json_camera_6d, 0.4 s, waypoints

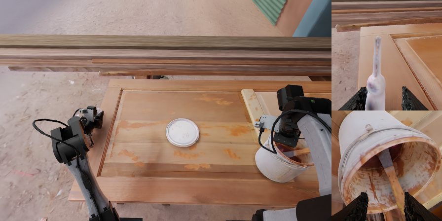R 448 104 649, 44 45 78, 48 -85 22, 39. L -376 11 988, 22 -64 74, 98 17 -14, 36. Camera 809, 0 -65 -76
{"right": {"position": [0.448, 0.104, 0.649], "rotation": [-0.761, -0.276, 0.587, 0.480, -0.848, 0.225], "gripper": 0.039}, "left": {"position": [-0.376, 0.011, 0.988], "rotation": [0.036, -0.750, -0.660, 0.976, 0.168, -0.139], "gripper": 0.036}}

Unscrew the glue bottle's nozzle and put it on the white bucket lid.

{"right": {"position": [0.448, 0.104, 0.649], "rotation": [-0.761, -0.275, 0.587, 0.481, -0.847, 0.226], "gripper": 0.040}, "left": {"position": [-0.385, 0.020, 1.003], "rotation": [0.022, -0.766, -0.642, 0.986, 0.123, -0.113], "gripper": 0.036}}
